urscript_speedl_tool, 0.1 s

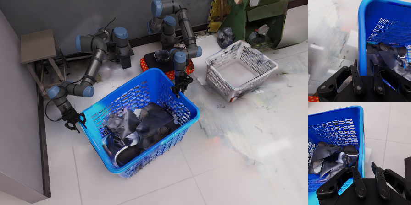R -481 1281 681, 43 80 -42, -81 13 -58, 45. L 171 1296 960, 5 94 -35, -80 -17 -57, 44. Camera 1650, -1 82 57, 100 1 0

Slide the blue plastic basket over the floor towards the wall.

speedl(in_tool([-0.004, 0.012, -0.002, 0.00, 0.00, 0.00]), a=5) # right
rq_move(124) # right
speedl(in_tool([-0.004, 0.010, -0.001, 0.00, 0.00, 0.00]), a=5) # left
rq_move(125) # left
